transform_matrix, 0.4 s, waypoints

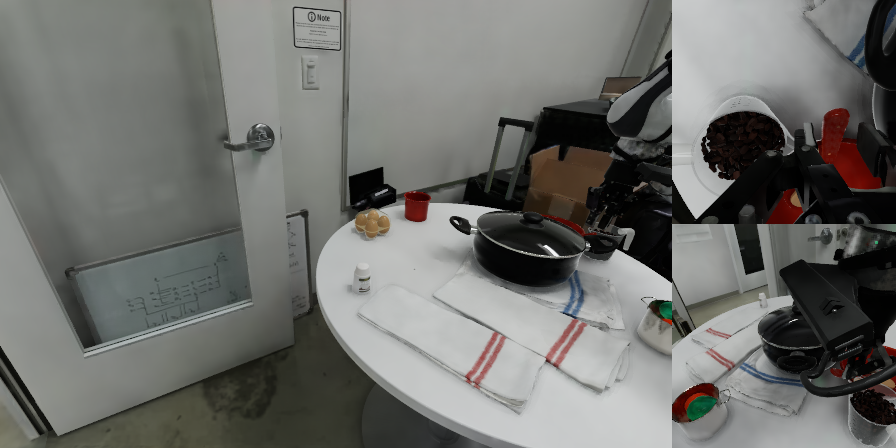R 542 -293 117, 4 21 -98, 49 85 20, 33. Camera 329 714 500, 72 -53 -46, -59 -81 1
matrix: -0.869 0.493 0.042 0.542 0.490 0.846 0.211 -0.293 0.068 0.204 -0.977 0.117; gripper: 0.033

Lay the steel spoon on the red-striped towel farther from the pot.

matrix: -0.862 0.506 0.043 0.545 0.503 0.839 0.209 -0.281 0.070 0.202 -0.977 0.082; gripper: 0.031
